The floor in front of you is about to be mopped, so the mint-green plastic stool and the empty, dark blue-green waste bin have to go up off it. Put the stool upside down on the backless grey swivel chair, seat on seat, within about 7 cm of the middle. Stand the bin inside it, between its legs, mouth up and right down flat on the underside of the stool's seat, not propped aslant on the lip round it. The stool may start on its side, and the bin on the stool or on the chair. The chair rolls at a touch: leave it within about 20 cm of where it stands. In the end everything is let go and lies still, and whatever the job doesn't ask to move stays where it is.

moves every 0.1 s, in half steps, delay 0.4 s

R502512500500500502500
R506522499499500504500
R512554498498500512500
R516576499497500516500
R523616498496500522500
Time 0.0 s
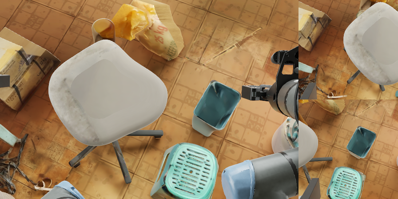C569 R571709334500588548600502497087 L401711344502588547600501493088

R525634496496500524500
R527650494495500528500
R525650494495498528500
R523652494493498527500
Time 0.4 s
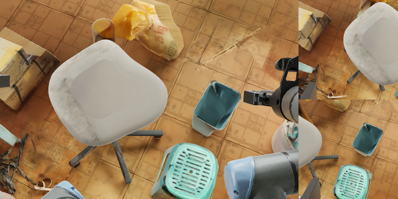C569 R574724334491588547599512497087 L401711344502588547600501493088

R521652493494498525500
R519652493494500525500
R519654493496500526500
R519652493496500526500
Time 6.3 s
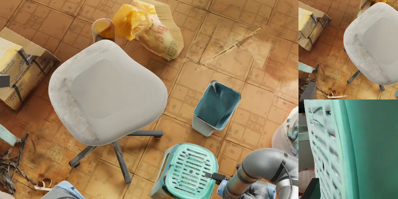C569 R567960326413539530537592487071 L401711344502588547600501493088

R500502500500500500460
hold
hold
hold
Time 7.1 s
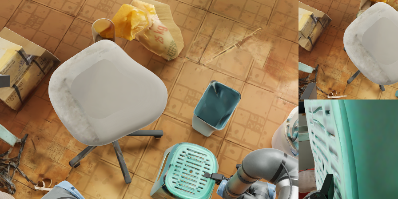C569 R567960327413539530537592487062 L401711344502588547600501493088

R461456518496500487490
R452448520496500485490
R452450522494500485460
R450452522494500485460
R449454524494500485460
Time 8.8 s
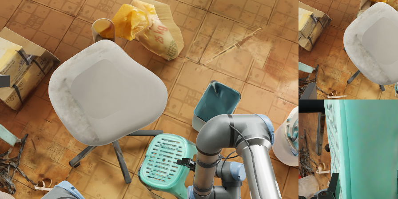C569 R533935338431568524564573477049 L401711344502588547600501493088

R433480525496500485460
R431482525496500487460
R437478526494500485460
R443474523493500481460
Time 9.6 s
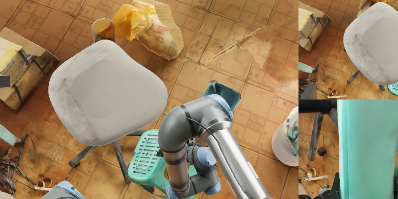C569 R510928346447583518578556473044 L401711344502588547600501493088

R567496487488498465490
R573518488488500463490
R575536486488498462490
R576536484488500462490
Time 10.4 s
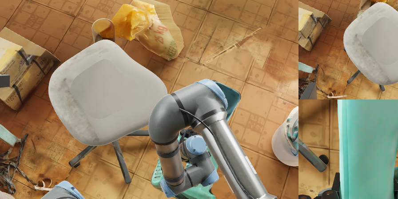C569 R534928341488599504594513468044 L401711344502588547600501493088

R512506498497500491490
R504502499
hold
R497498504
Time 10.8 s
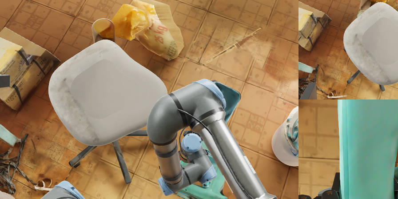C569 R543933339503600499595496468044 L401711344502588547600501493088

R497498504
R497498504
R497498504
hold
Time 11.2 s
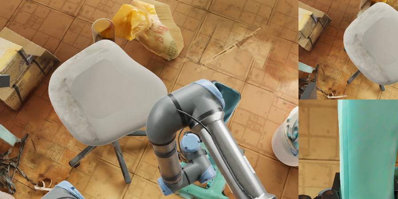C569 R543933339504600498594495468044 L401711344502588547600501493088

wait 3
R498510502
R497520504496500497490
R495548505491500492490
R495568505486500489490
R493584507484500487490
R493586507484500487490
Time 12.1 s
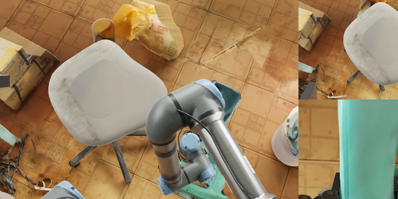C569 R542934340504600498594495468044 L401711344502588547600501493088

R495576503486500489490
R498564502489500492490
R500548498495500495490
R501544496
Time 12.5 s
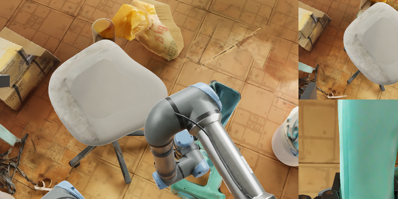C569 R541947342511599489594486468044 L401711344502588547600501493088

R503536494
R503534494
R503520492
R503510492
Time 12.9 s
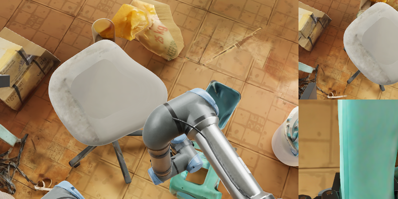C569 R540957343514598485593482469044 L401711344502588547600501493088

R503502492
R503502494
R503502494
R503502494
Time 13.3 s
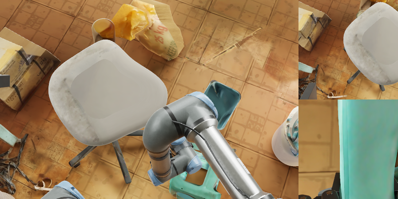C569 R540961343514598485593482469044 L401711344502588547600501493088

R503502496
hold
hold
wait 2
R500500500498500500540
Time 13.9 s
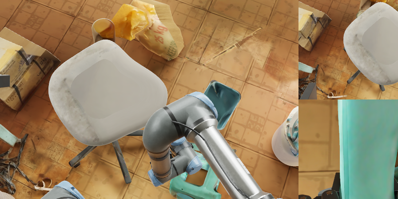C569 R540961343515598485593481469044 L401711344502588547600501493088

R500500500498500500540
R500500500500500500540
R499498504502500502537
R500496502500500502523
R500492500498500500510
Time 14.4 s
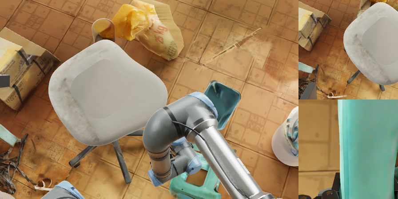C569 R540961342515598484593480469051 L401711344502588547600501493088

R495474503
R492456509
R492426513
R491408515
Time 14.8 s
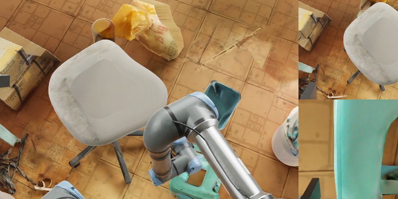C569 R540961342514598484593481469087 L401711344502588547600501493088

R520402503504500501500
R548410490506500501500
R586430472508500499500
R597444468508500499500
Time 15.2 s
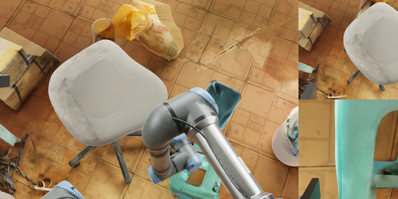C569 R539949344515598484593481469087 L401711344502588547600501493088

R608456461508500499500
R608456461508500499500
R597460466508500499500
R584466470508498499500
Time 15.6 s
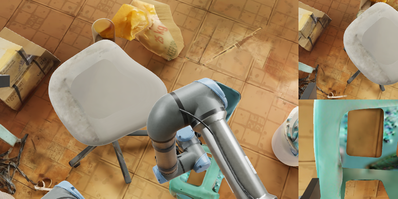C569 R554935339515598488593482468087 L401711344502588547600501493088

R556476481
R539484486
R517492497
R508496499
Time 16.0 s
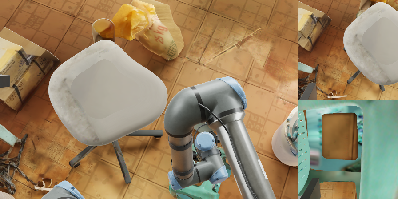C569 R569929333515599492593483468087 L401711344502588547600501493088

hold
hold
hold
R500510502502504500500
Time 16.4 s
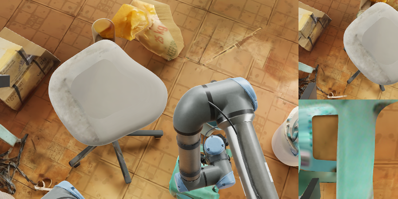C569 R574927331515599493593483468087 L401711344502588547600501493088

R498520500
R499548496502510498500
R500568490500512498500
R502578490500510498500
R504572490500506500500
R508566491
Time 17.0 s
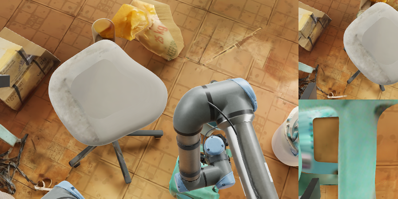C569 R574930332515599494593484466087 L401711344502588547600501493088

R510566491
R509554493
R507542493
R505522495
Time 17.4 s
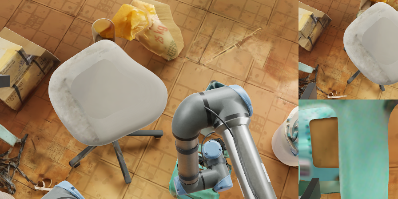C569 R575944331516599494591483461087 L401711344502588547600501493088

R503512494
R501504496
R501502496
R501502496
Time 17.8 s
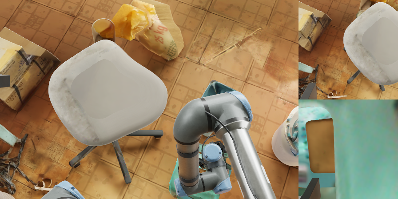C569 R576951330516599494591483461087 L401711344502588547600501493088

R501502496
hold
hold
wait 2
R500500500500500500460
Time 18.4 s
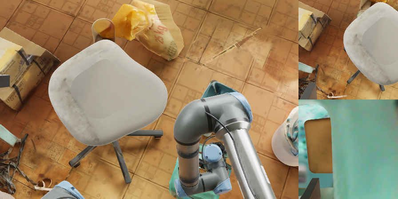C569 R576951330516599494591483461087 L401711344502588547600501493088

R500500500500500500460
R500500500500500500460
R500500500500500500460
R500500500500500500460
R500502500500500500460
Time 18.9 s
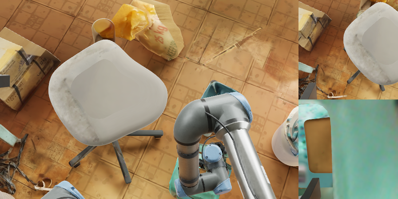C569 R576951330516599494591483461070 L401711344502588547600501493088

R500502500500500500460
hold
hold
hold
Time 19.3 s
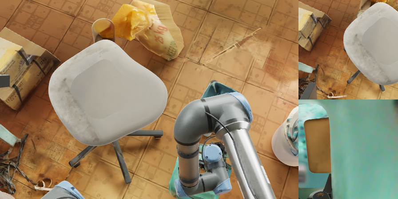C569 R576951330516599494591483461057 L401711344502588547600501493088

R500488500
R500474500
R500438502500498498490
R501410508
R505372509501490496490
R508354512499484494490
R512340514498476489490
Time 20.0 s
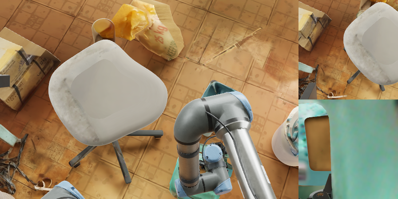C569 R576945329516598493591482461057 L401711344502588547600501493088

R511340518496472487490
R513340520496464485490
R512340524497460483490
R511342530499456480490
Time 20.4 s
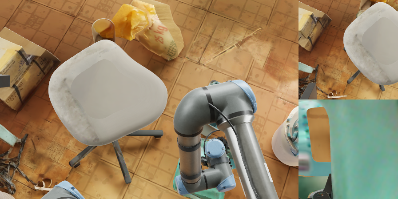C569 R577923330520598494593479469057 L401711344502588547600501493088

R510342536500454478490
R505342541502452474490
R502342547504450474490
R495344552507448473490
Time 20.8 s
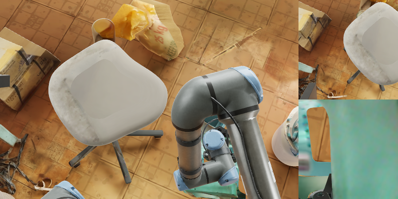C569 R580895334531595497595469492057 L401711344502588547600501493088

R493348556507446473490
R484348560511446471490
R480350561513446474490
R469350564516446474490
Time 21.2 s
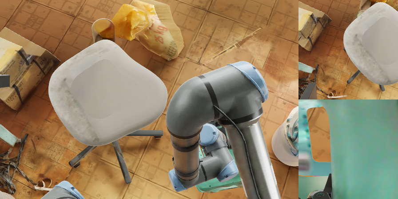C569 R580863343546588513584452524057 L401711344502588547600501493088

R463352565518446475490
R453354565522446475490
R449356564522448477490
R437360562526448480490
